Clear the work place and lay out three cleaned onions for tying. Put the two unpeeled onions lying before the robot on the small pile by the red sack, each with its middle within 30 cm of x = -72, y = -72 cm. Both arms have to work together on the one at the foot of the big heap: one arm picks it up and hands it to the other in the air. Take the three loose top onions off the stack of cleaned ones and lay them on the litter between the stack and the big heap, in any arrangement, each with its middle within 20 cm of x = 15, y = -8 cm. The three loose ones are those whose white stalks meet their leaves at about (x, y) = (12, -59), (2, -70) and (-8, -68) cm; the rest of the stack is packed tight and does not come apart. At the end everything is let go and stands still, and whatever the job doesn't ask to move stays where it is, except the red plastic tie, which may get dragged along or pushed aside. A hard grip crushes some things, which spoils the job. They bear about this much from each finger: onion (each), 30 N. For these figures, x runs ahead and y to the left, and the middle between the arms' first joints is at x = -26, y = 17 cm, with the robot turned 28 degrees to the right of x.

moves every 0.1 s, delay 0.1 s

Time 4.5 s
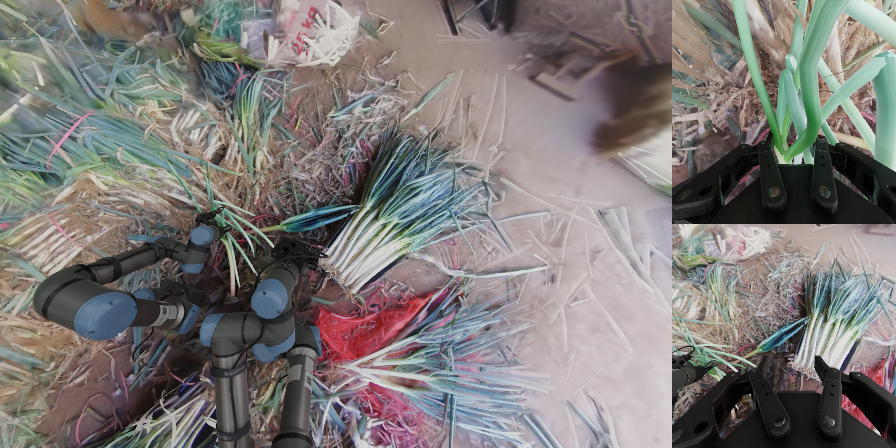C578 R477721281511585552594509466053 L362829313483596523590506542049

R462515528513514519487 L499489499
R460515528513515520493 L500477499500498500500
R460516528513515520500 L502454502500495500500
R462516528514516520500 L504441505500492500500
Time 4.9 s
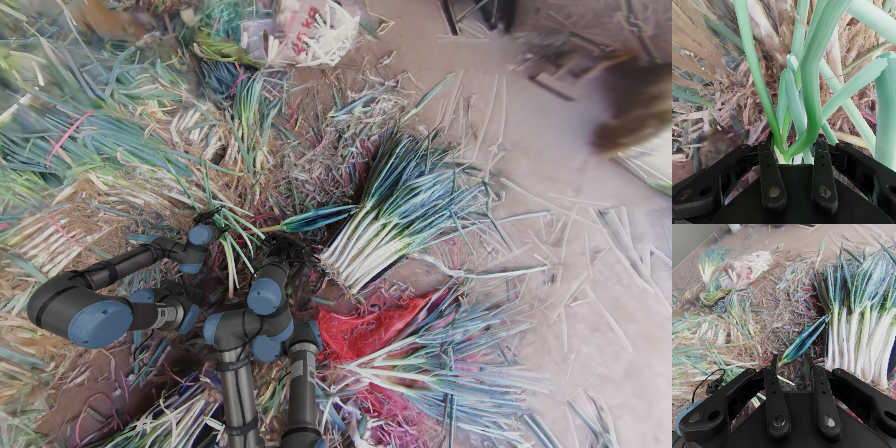C578 R461728293501575566578541453041 L362820312481596521589507546049

R463517528514516520500 L511430511498489500500
R463517528514516520500 L517429516497486499500
R465519528513515520500 L528433526495482499500
R466522528513515520500 L534439530493479500500
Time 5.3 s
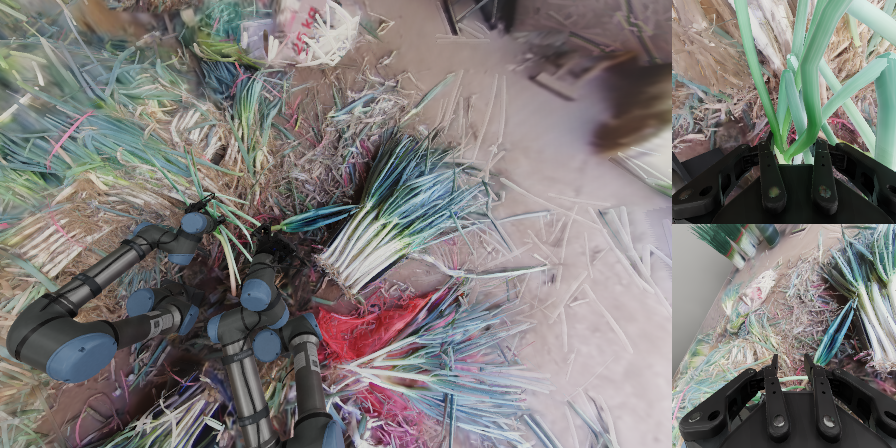C578 R449733301498563577557564449041 L367798317479597515581509558049

R468524528513515521500 L543450537491476500500
R469525528514516521500 L547457540489475500500
R472528528514516520500 L552467544488474499500
R473530527514516520500 L553472546488474500500
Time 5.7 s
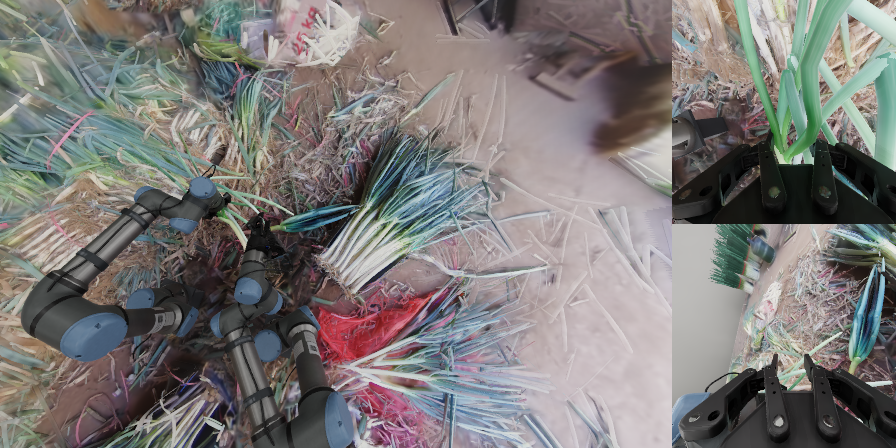C578 R438742312499548588528584454041 L383782331477597494559518578049

R476533526513515520500 L554477547488473500500
R478535526513515520500 L555477547488473500500
R483536524512514518500 L552479544488475499500
R486536522512514517500 L549480542489477499500
